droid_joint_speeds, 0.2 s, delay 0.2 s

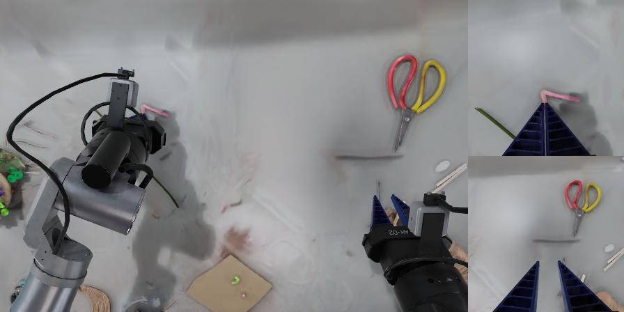R joints -28 -64 21 -125 -44 79 -42, 430 -276 141, 58 3 -82, 4 -100 0, 29. L joints -59 22 -29 -50 34 67 71, 570 157 12, 41 -5 -91, -13 -99 -1, 4. Camera 571 -5 762, -11 -2 -99, 0 -100 2

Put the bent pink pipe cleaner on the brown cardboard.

[0.00, 0.00, 0.00, 0.00, 0.00, 0.00, 0.00, 0.71, 0.02, 0.25, 0.08, -0.73, 0.07, 0.60, -0.17, 1.00]
